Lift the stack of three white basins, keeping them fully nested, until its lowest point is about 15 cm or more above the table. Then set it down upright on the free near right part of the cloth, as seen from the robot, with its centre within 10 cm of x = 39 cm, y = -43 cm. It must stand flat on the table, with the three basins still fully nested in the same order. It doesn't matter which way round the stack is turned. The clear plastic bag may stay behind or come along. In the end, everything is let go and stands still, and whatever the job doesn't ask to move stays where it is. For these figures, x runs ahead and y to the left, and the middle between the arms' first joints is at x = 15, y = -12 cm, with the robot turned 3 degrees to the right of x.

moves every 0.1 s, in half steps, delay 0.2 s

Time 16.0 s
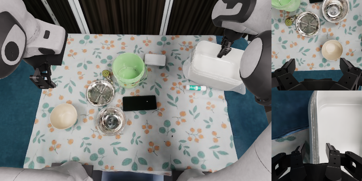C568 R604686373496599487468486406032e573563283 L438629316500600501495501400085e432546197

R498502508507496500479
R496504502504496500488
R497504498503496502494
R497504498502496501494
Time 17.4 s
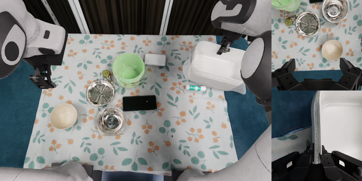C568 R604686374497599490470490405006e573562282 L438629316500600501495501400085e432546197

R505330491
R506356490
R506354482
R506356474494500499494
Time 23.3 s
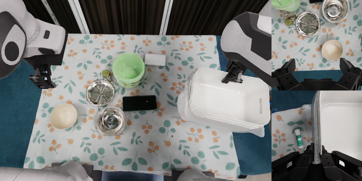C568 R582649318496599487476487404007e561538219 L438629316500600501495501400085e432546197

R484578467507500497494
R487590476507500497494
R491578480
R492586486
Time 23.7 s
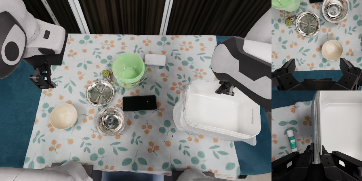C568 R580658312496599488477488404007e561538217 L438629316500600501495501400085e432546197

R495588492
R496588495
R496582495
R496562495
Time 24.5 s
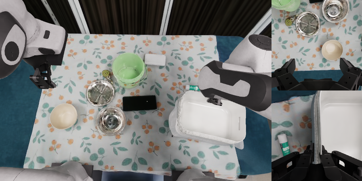C568 R579678311497599489477488403007e562538231 L438629316500600501495501400085e432546197

R494534494
R494532494
R494530494
R495530492
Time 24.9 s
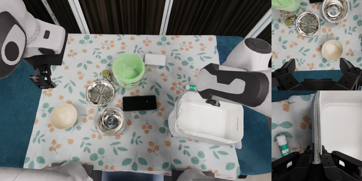C568 R579682311498599489477488403007e563538236 L438629316500600501495501400085e432546197

R495524492
R493520491
R493514491
R492510493
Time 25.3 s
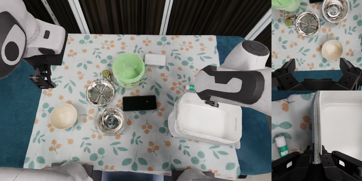C568 R579685311498599488477488403007e563539238 L438629316500600501495501400085e432546197

R492508493
R494508494
R493508491
R494506494
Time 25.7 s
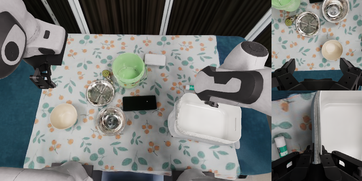C568 R579685311498599489477489403007e564539239 L438629316500600501495501400085e432546197

R494502494
R496502495
R496502495
R496502495
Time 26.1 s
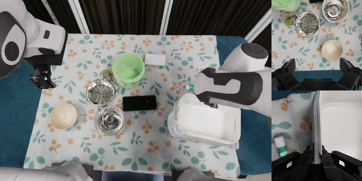C568 R579686311498599490477490403007e564539239 L438629316500600501495501400085e432546197

R496502495
R497502493
R497502493
R499502495
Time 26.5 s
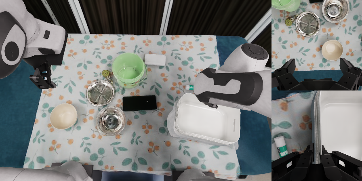C568 R579686311498600490476490403007e563539239 L438629316500600501495501400085e432546197

R499502495
R500502496
R502502497
R502502497
R502502497
R502502497
R502502497
R502502497
R502502497
R502502497500500500540
R502502497500500500540
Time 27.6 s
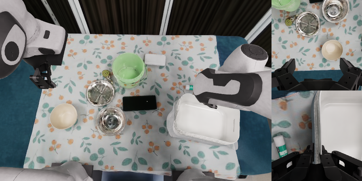C568 R578686311497600491476490403007e563539238 L438629316500600501495501400085e432546197

R501502498500500500540
R504496509500500500537
R507492520503498499527
R506490522503498499518
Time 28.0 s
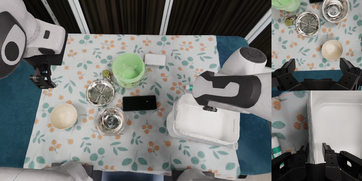C568 R578687308497599489476488404032e563539238 L438629316500600501495501400085e432546197

R505492519503500499509
R503494514
R503498507
hold
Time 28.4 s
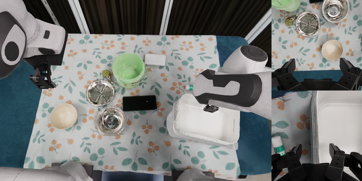C568 R578686310497599490476490403055e563539238 L438629316500600501495501400085e432546197

hold
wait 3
R501468503
R501432505
R503386511
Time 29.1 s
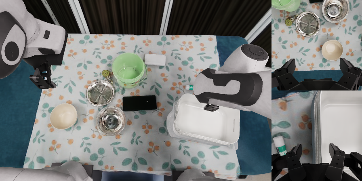C568 R579686310497599490476490403055e563538238 L438629316500600501495501400085e432546197

R503346514
R503324511
R503316507
R502364497
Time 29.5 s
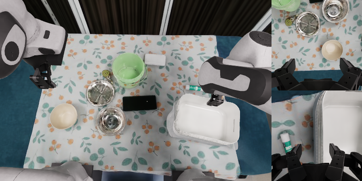C568 R579674313496599488476488404055e562538230 L438629316500600501495501400085e432546197

R503418490
R503466483
R503494483
R503500483
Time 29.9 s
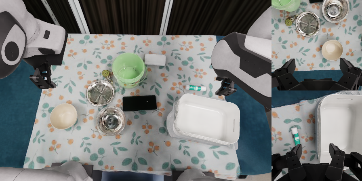C568 R579654316496600491477491403055e560538216 L438629316500600501495501400085e432546197

R502500485
R503500488
R503498490
R504498493
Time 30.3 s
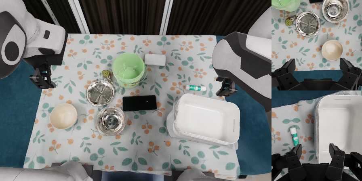C568 R579654314496599490477489403055e560538216 L438629316500600501495501400085e432546197

R500496496
R499496497
R499496497
R499496497
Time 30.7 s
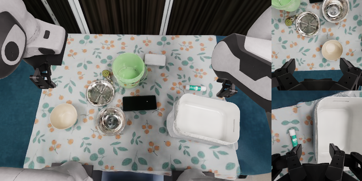C568 R580654314497599489476489403055e560538215 L438629316500600501495501400085e432546197

hold
hold
hold
hold
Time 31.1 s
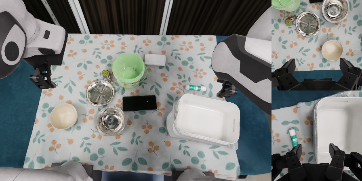C568 R579654313497599490476490403055e560538214 L438629316500600501495501400085e432546197

hold
hold
hold
hold
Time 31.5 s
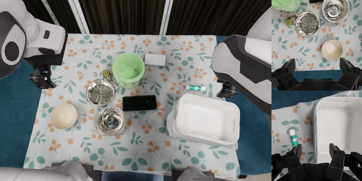C568 R579654313497599490476490403055e560538214 L438629316500600501495501400085e432546197

hold
hold
hold
hold
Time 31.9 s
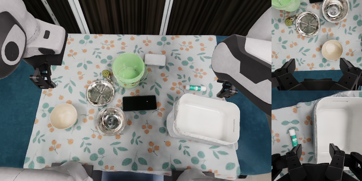C568 R579654313497599490476490403055e560538214 L438629316500600501495501400085e432546197

hold
hold
hold
hold
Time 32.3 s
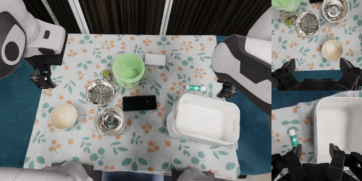C568 R579654313497599490476490403055e560538214 L438629316500600501495501400085e432546197

done
